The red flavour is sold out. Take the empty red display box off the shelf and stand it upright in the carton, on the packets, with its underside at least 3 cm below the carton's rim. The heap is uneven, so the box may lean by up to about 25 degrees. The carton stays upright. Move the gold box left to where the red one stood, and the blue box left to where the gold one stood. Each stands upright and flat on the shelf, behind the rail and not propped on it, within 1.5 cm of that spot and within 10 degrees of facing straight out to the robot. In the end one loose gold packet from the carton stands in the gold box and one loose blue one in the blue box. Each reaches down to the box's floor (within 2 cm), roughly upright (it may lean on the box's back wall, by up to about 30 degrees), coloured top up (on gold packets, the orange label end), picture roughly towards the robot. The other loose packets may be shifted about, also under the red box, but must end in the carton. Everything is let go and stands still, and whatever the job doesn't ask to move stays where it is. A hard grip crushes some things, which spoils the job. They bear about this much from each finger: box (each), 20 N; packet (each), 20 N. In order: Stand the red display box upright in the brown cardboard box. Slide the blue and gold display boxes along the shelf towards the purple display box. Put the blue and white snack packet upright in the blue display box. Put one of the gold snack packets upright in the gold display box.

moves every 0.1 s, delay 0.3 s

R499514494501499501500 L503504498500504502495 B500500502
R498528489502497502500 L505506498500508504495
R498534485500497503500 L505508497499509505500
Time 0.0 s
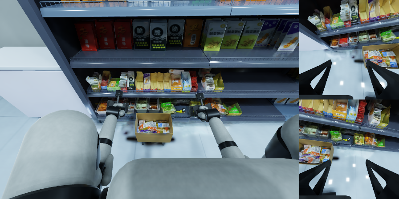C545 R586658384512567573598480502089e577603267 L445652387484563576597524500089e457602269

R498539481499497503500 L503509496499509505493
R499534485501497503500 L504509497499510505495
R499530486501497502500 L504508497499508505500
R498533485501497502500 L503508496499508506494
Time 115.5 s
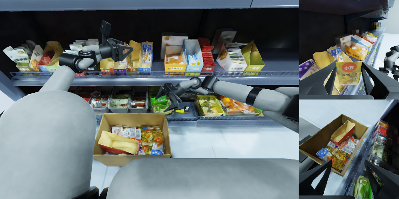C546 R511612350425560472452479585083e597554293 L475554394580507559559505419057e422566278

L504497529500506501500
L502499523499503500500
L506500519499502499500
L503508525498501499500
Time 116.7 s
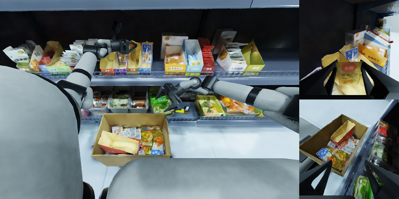C546 R511612350425560472452479585083e597554293 L477561425578513561562500421057e446553304

L500505510497488501500
L499504510496483502500
L500506508496483501500
L498510506495485501500
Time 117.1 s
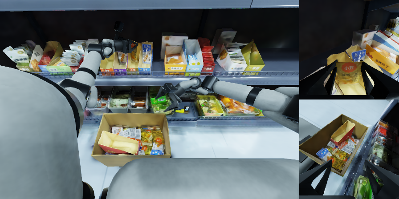C546 R511612350425560472452479585083e597554293 L476563431567517572574497433057e448553305

L499511505495488500500
L501508505496489500500
L501506506497488500500
L502506505497488500500
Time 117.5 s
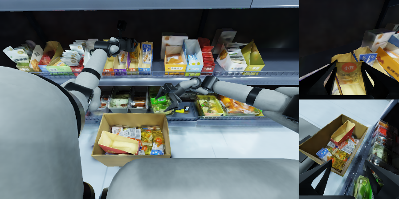C546 R511612350425560472452479585083e597554293 L475564434550521584586497450057e449555305

L502506502497494500500
L502504500
L499503500
L498504500
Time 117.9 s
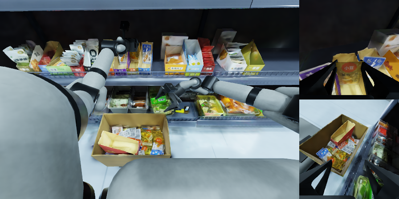C546 R511612350425560472452479585083e597554293 L475566437534525591594496466057e453557306

L498503500
L498503500
L499502499
L499502499
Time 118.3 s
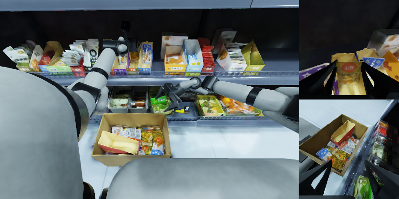C546 R511612350425560472452479585083e597554293 L476566437534526591594496466057e454557307

hold
L499502500
hold
hold
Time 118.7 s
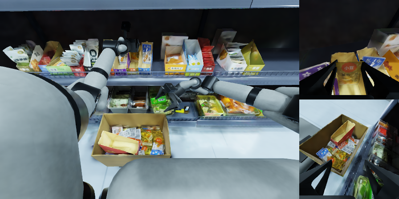C546 R511612350425560472452479585083e597554293 L476567437534527590594495466057e454557307

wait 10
L500501500500500500514
hold
hold
L500502500500500500492
L500502500500500500495
L501501500500500500494
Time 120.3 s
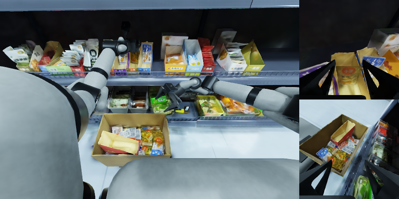C546 R511612350425560472452479585083e597554293 L476567437534527590594495466069e453557307

hold
hold
hold
hold
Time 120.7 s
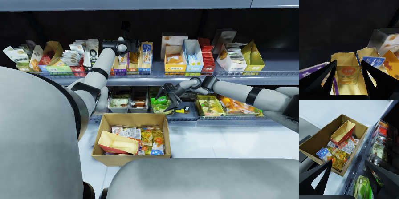C546 R511612350425560472452479585083e597554293 L476567437534527590594495466062e453557307

hold
L500502500500500500507
L500502500500500500507
L500501500500500500505
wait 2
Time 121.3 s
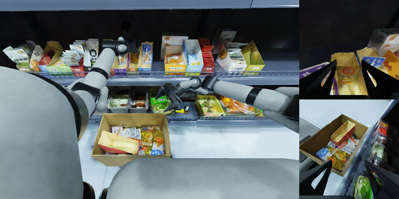C546 R511612350425560472452479585083e597554293 L476567437534527590594495466065e453557306

hold
L497500493
L495499486
L490498477
L487504470
L491506465499500502506
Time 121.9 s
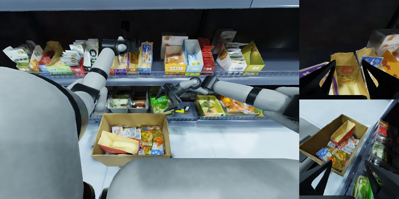C546 R511612350425560472452479585083e597554293 L476565435535526590594495465067e452558305

L495507463498501504506
L498505468498501504500
L499504469498501505508
L503504467498502505508
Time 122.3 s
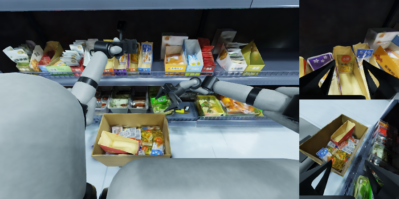C546 R511612350425560472452479585083e597554293 L474564423535527590593496464071e442565298

L504504467499503504505
L500505479499501503500
L500506483498501503508
L502503482499501503508
